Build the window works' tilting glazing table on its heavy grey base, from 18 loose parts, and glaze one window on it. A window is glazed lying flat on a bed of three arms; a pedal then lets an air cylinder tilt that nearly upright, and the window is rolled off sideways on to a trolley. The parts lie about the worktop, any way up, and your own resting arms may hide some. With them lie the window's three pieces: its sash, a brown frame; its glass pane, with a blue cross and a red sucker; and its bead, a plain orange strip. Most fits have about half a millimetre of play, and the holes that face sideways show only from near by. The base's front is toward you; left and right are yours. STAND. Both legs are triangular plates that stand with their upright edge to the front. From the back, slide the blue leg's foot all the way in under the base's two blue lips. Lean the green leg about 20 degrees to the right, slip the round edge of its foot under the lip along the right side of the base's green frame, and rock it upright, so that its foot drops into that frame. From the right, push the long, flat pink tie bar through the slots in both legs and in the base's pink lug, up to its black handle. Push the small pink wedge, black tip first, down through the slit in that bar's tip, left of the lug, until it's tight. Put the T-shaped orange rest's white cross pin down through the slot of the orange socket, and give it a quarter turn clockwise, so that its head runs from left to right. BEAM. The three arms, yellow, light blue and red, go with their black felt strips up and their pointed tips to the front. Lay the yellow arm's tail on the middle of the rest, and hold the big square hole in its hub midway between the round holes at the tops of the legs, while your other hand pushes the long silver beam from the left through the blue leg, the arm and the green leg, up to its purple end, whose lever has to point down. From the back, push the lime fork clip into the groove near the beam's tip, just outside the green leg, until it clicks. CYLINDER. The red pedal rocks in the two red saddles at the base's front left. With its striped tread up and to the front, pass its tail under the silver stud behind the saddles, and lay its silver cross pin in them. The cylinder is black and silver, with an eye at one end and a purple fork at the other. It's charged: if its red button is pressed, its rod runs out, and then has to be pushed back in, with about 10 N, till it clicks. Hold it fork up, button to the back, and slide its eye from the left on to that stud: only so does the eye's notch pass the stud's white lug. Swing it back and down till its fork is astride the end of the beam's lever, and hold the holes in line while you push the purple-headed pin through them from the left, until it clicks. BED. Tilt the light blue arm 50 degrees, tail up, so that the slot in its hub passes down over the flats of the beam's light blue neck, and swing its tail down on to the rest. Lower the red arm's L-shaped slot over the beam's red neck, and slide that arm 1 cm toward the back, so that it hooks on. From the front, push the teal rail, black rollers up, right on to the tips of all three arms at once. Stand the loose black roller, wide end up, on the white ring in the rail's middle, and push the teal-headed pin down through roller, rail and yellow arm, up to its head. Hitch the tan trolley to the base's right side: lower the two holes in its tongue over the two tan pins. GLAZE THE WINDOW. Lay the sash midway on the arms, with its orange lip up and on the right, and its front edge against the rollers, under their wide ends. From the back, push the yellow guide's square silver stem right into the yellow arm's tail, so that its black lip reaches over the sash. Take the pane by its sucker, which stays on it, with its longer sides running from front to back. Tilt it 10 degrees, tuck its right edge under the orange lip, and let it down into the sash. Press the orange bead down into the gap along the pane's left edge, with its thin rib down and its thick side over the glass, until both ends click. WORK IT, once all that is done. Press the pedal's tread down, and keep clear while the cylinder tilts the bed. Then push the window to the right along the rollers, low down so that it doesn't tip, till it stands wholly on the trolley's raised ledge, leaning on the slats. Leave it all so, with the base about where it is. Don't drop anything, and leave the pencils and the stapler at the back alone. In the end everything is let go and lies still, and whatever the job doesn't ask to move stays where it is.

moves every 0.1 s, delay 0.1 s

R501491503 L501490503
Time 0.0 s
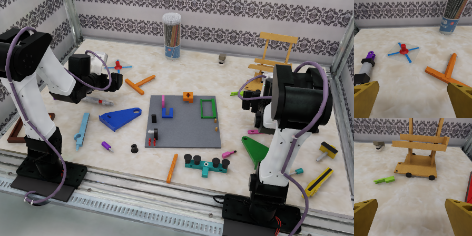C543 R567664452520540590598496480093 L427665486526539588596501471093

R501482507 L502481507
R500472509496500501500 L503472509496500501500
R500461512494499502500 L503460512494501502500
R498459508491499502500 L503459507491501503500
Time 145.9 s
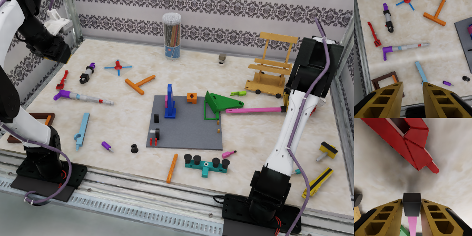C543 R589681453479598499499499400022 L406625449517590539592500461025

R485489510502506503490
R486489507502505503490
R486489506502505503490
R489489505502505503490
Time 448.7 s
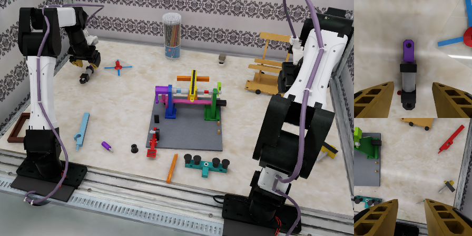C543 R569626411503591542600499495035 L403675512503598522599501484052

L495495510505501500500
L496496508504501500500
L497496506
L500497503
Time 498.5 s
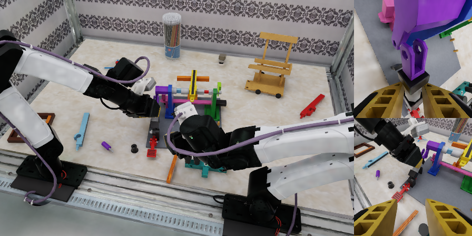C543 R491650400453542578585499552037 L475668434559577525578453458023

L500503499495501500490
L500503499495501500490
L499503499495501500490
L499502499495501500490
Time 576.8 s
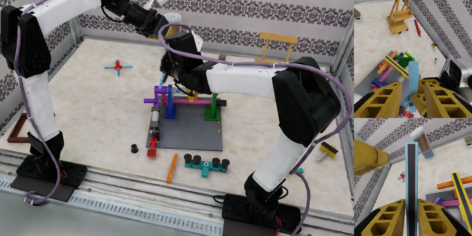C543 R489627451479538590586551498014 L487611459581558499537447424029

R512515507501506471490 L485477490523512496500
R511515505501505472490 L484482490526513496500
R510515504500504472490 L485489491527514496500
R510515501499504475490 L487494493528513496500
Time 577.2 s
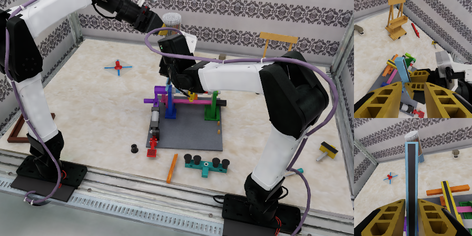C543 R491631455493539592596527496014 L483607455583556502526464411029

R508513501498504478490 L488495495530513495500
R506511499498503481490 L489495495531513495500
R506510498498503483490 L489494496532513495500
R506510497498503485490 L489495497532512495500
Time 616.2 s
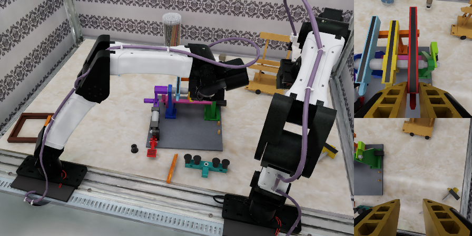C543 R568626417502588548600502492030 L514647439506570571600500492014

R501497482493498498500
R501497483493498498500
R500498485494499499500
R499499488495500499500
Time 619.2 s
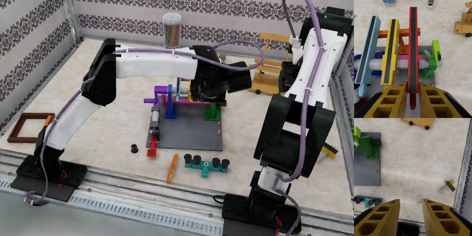C543 R568626411503591542600499494030 L515649439502570571600504493014

L503505498
L501503498499501497490
L500505499
L499507499
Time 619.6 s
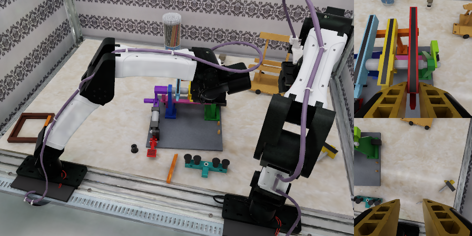C543 R568626411503591542600499494030 L515650439504569572600502492014

L500509499499500499490
L499511498
L499511498
L499511498
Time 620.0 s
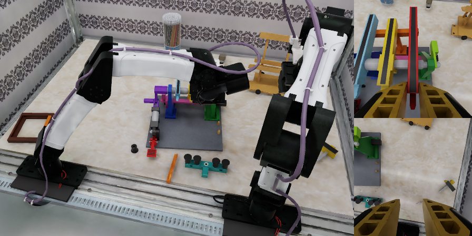C543 R568626411503591542600499494030 L515650439506568573600500492014

L500511498
L499511497497501501490
L499510497497501501490
L499510497497501501490
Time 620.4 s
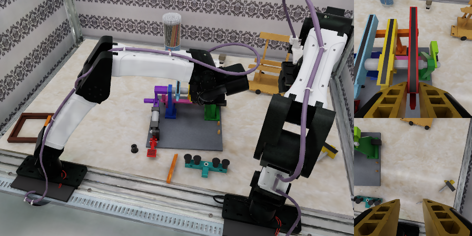C543 R568626411503591542600499494030 L515650439507568573600499492014

L501510497497501501490
L500510497497501502490
L500509497497501502490
L500509497497501502490
L500509498497500502490
L500508498497500502490
L500508498
L500508498
L500508498
L500508498
L500508498
L500508498
L500508498
L500508498
L500508498
L500506497498500501490
L501504497
L500502497
L500500497499500501490
L500499497
L501498497
L500499497
L500500496
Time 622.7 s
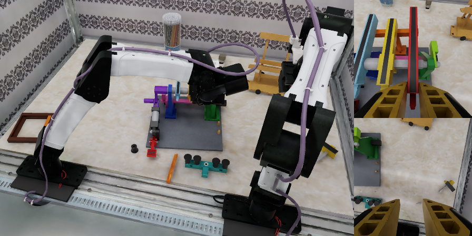C543 R568626412503591542600499494030 L515650439507569572600499492014

L500500500
L500502501
L500504502501499501490
L500506502
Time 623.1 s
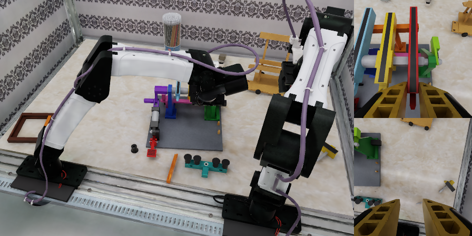C543 R569626412503591542600499494030 L515652439507571570600499492014

L500506502
L500506502
L500503502
L499503501
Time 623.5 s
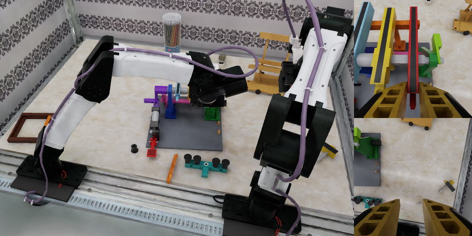C543 R569626412503591542600499494030 L515654439507571570600498492014

L499502501
L499502501
L499502501
L499502501
L499502501
L499502501
L499502501
L499502501
L499502501
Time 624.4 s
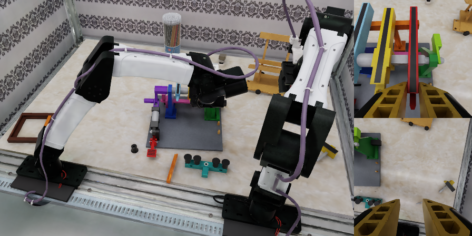C543 R569625412503591542600499494030 L515654439507570571600499492014

L499502501
L499502501
L499501501
hold
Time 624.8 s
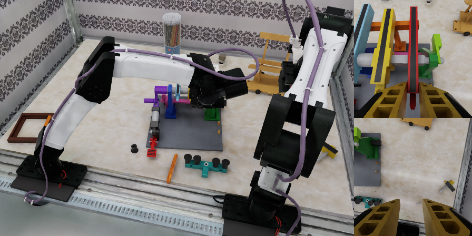C543 R569625412503591542600499494030 L515654439506570572600499492014

hold
L500499505
L500498509
L501497509
L501496511500500500490
L501495514
L501494516501499499490
L502496513500500500490
L502497508
L502497507
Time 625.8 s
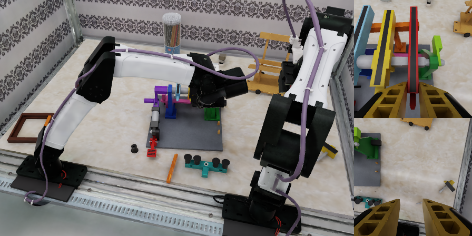C543 R569625412503591542600499494030 L515654440506569572600499492014

L502497507
L502497507
L502497506
L502497506
L501497506
L501497506
L501497505
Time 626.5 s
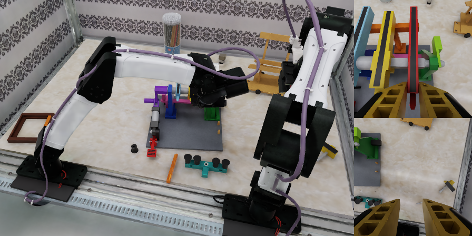C543 R569625412503591542600499494030 L515654440505569572600500492014

L501497503
L501497501
L501497500
L501497500
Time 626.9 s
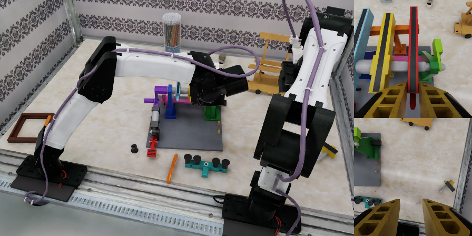C543 R569625412503591542600499494030 L515654441505569572600500492014

L501498499
L501498500
L501498500
L501498500
L501498500
L501498500
L501498500
R500500500500500500512 L501499500500500499514
R500500500500500500512 L500500500500500500508
R500500500500500500507 L500500500500500500506
L500497499
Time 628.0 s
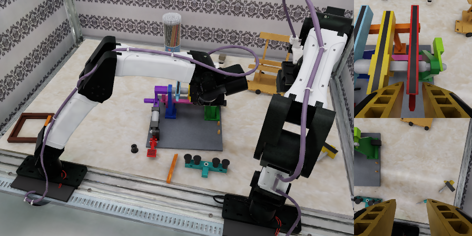C543 R569625412503591542600499494041 L515655442505571570600500492022

L500496498503500500500
L501495498504500500500
L500489493504500500500
L499483488504500500500
L496479485504499501500
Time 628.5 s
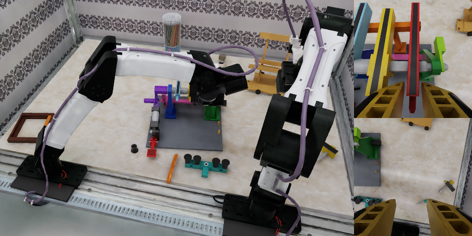C543 R569625412503591542600499494042 L515655442505572569600500492022

L494474480504499502500
L493473481504499502500
L492474485503499502500
L485472501502498504500
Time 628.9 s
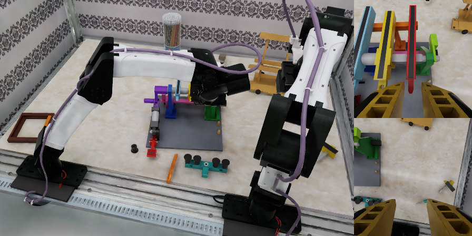C543 R569625412503591542600499494042 L515650436506572569600501491022

L479468515500497505500
R494497498500500501500 L471468524498498506500
R488494497499500502500 L464471530495500508500
R484492496498500503500 L462472529493501509500
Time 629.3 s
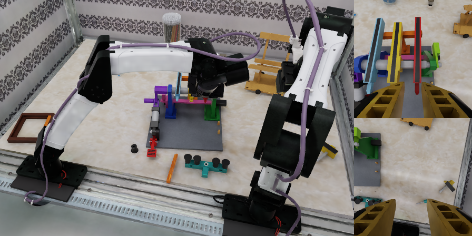C543 R568625412503591542600499494042 L511646442500574567600506493022

R474497495496502505500 L461466524493503506500
R467507492492505507500 L461460519493505504500
R463514489490507508500 L461457517493505502500
R464519486489510508500 L457460517493505503500
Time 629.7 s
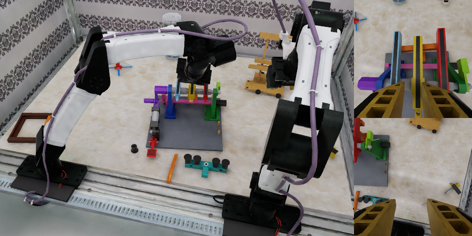C543 R559624414499591541600503497042 L501641452496579561599512492022

R465525484488513507500 L454467516492505504500
R465528482487514506500 L453472514492505504500
R467528481489514504500 L453473511492505504500
R470527481491514502500 L453472509492505502500
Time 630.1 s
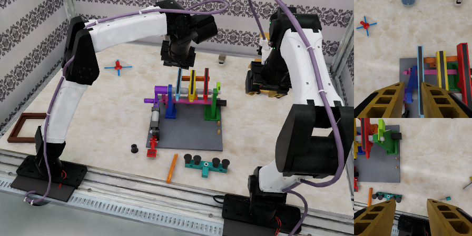C543 R545630412495595532599508492042 L488636461493584554598515489022

R471527482492513501500 L453471508492505502500
R473526484495512500500 L451472505493506501500
R474527486497511499500 L451473503493506500500
R475527486498511499500 L451474500493506500500
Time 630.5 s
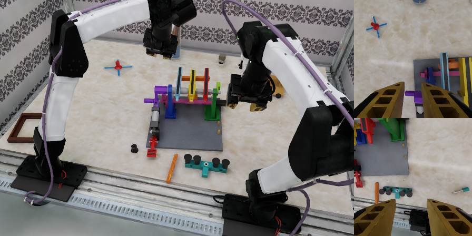C543 R534639406495597524599508487042 L475632467492588547598517486022

R476527484499510498500 L452474499494507499500
R477528483500510498500 L452476496494507498500
R478529482500510498500 L451477494494507498500
R481529481502509497500 L453477492494508497500
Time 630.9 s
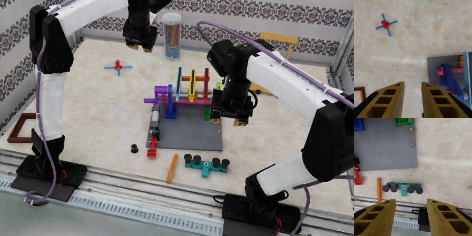C543 R524648401498598521599506485042 L460627470493591541597515482022

R483529481503508497500 L453478489495508496500
R485530481503507497500 L454480486495509496500
R489528482503507497500 L455480483496510496500
R492526484503506497500 L457481481497510495500
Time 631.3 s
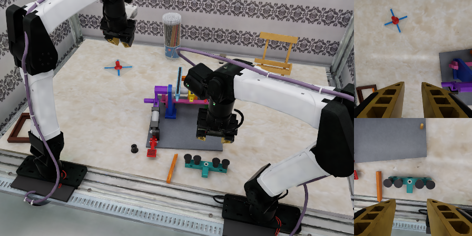C543 R516657394500598521599504485042 L444624471497593536597512478022

R495526484503505497500 L457482479497510494500
R499525486503504497500 L459484476498511494500
R501524487503504496500 L460485473500511493500
R503522489503504496500 L463487471500512493500
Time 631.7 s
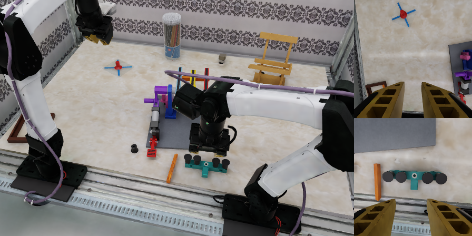C543 R512664388500597523599503485042 L429622468502595532596507472022

R504521491502504496500 L465488470502511493500
R505521492502503495500 L467490469504510493500
R507518494502503495500 L476492472504509493500
R507518495502502495500 L480493474506508493500
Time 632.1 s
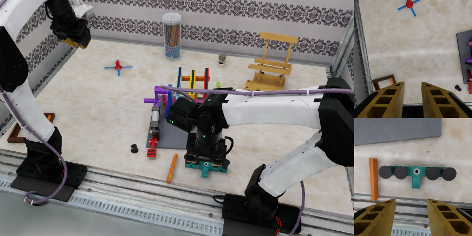C543 R511668386501597524599503484042 L416621461506595531595504469022

R508516496502503496500 L485495477507508494500
R509515497501502495500 L490497480506507495500
R510513498501502495500 L494495484508507495500
R510513499501502495500 L497496488509506495500
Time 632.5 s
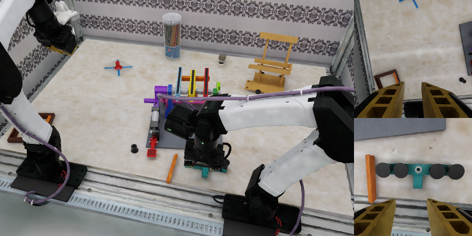C543 R510671385501597524599503484042 L408622454511594531594501465022

R511512498501501495500 L497498489508505496500
R511510498501501495500 L499497492509505496500
R511508498501501495500 L501496495509504496500
R512507498501501495500 L502497495509504497500
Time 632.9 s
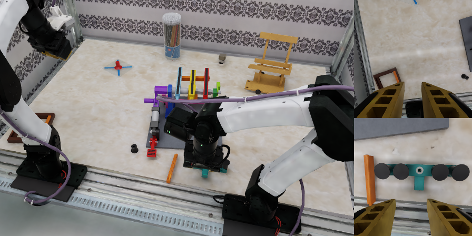C543 R509673385501597525599504483042 L405625450513594532593499464022

R513507498501501494500 L504495497508503497500
R513507497500501494500 L504496498508503497500
R511505498500501495500 L504497499508502497500
R508503498500501496500 L504498498507502497500
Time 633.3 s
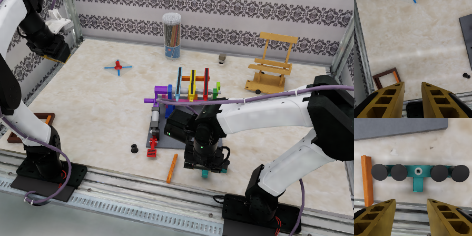C543 R511674385503597526598502483042 L405627449514593533593499462022

R506502498 L504494499508502497500
R505501498 L504491500508501497500
R505501498 L505491501508501498500
R504500498 L505491500507501498500
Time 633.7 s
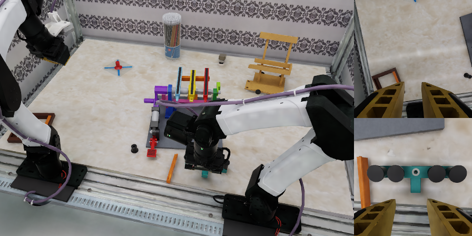C543 R511674385504596526598501482042 L405627449514593533593499462022

R504500498 L505492500507501498500
R503500499 L505492500506501498500
L504495500503501498500
L503498501
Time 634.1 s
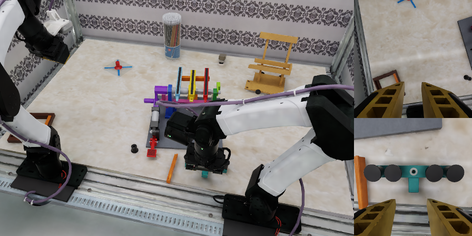C543 R512675385505596526598500482042 L405625449516591539592500461022

hold
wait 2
R500504501
R500509502
R499512504
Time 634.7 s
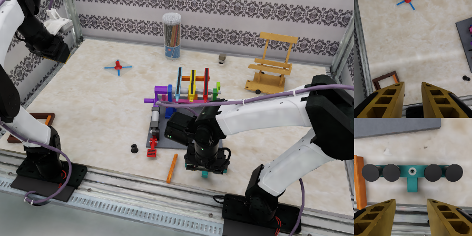C543 R513675384507597525598498482042 L406625449517591539592500461022

R495513507502500503500
R491511509503499505500
R490510508503499506500
R490509509503499505500
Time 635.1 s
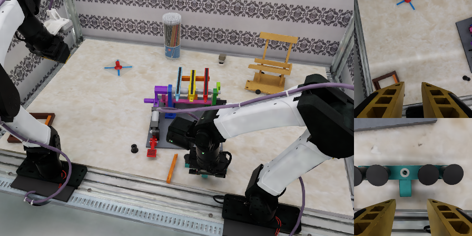C543 R515679384509597524598496481042 L406625449517591539592500461022

R490508509502499505500
R490508508502499504500
R491508508502499505500
R491508507502499505500
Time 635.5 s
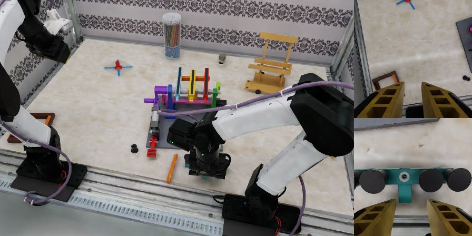C543 R515682385509597524598495481042 L406625449517591538592500461022

R492508507502499505500
R490506506502498505500
R490503506502498505500
R490501506502499504500
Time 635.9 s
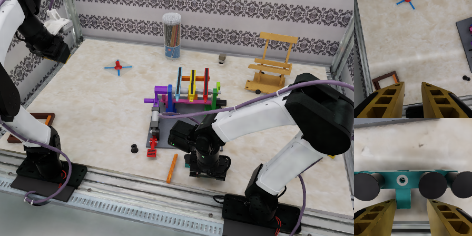C543 R515684386509597524598496481042 L406625449517591538592499461022

R490501505502499504500
R491501505502499504500
R490500505502499505500
R492500504502499504500
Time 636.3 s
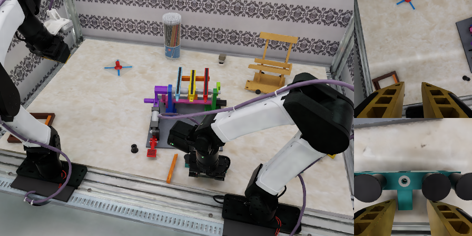C543 R514684386507597525598497482042 L406625449517591539592499461022

R495500503
R497500501
hold
hold
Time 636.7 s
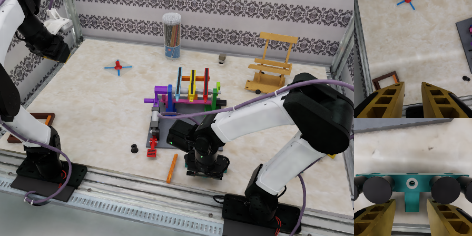C543 R513684387505596526598500482042 L406625449517591539592500461022

hold
R501500500499500500460
R500500500499500500460
R500500499499500500482
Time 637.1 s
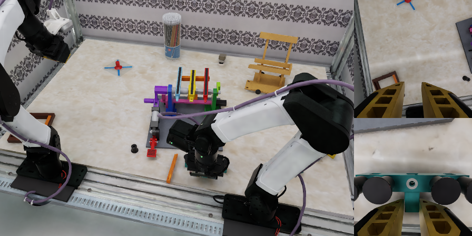C543 R513684387505596526598500482018 L406625449517591539592500461022

R500499499499500500483
R500500499499500500483
R500500499499500500483
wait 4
R500490499 L506503503502504499500
R500481499 L511505507503507499500
R500474499 L523507514507513497500
R500468500 L532510521511519496500
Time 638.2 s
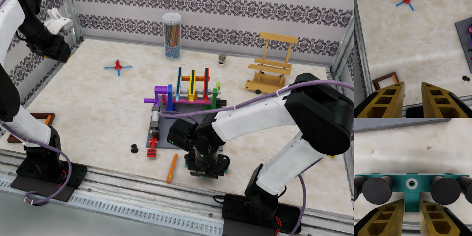C543 R513682387505597525598500482018 L408625450518590540591500458022

R498471505500499499490 L539512524514523494500
R497475510 L542510526516525494500
R491475520499497497490 L543508523517525493500
R487474527499495497490 L543506520517524493500
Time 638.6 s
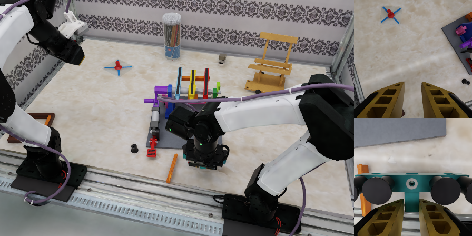C543 R510674390504597526598501482018 L419629455532585542580500440022

R488478524499494497490 L535505515515520494500
R489478526499492498490 L533504512514519495500
R490478527499492498490 L533503509514519495500
R489478530499492498490 L533504506513518495500
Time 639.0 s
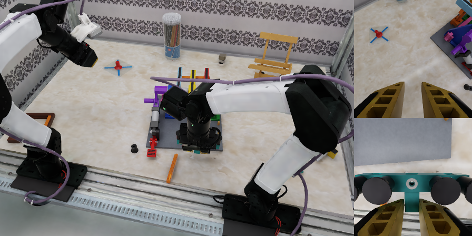C543 R507668398503597525599501485018 L427631458542580544570503428022

R489477533500493499490 L536506503513520494500
R490478534500494499490 L539506501514522493500
R494483525500495499490 L531503500513518494500
R495485523500496499490 L533502498514519494500
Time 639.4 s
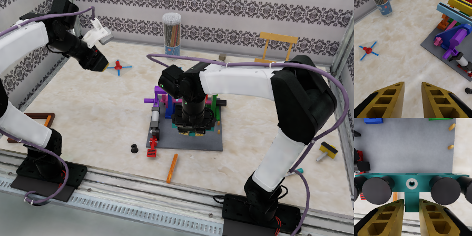C543 R503661411502596526599501489018 L438635457554574541555506417022

R496486521500496499490 L537502496515521493500
R496486524500497499490 L542504490516524492500
R496486524501497499490 L543504487516525491500
R497489519 L542503484517525490500
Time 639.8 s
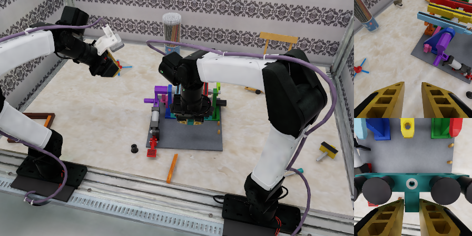C543 R502658418502596526600501491018 L449638454565568535538511408022

R498492517 L541501482518525489500
R498495514 L539501478518525489500
R498496513 L536500475517525489500
R497496509 L532499475516523489500
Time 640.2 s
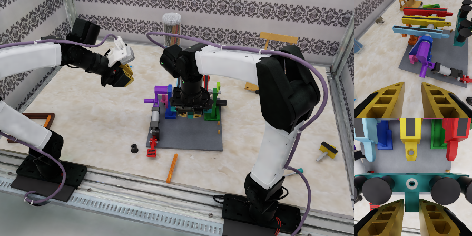C543 R503657422503596526600500492018 L460642448576560526518519403022

R497495506 L526498476514520490500
R497495504 L518496483512515492500
R497495504 L515496484511513493500
R497495504 L513497485510511493500
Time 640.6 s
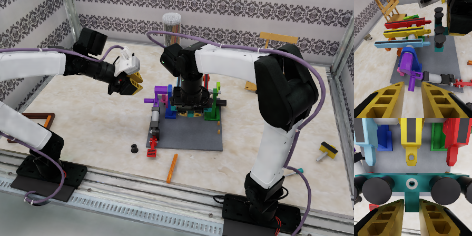C543 R503657423503597526600499493018 L466643442582554518505525403022

R497495504 L511499485508510494500
R497496503 L509499486507509494500
R498499501 L508497488508509494500
L507498488507508494500
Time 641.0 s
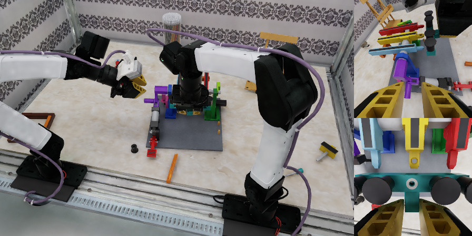C543 R502656424502596527600500493018 L468644439585551514499528404022

L506498487507508495500
L506498487507508495500
L505497489506507495500
L504497489506507495500
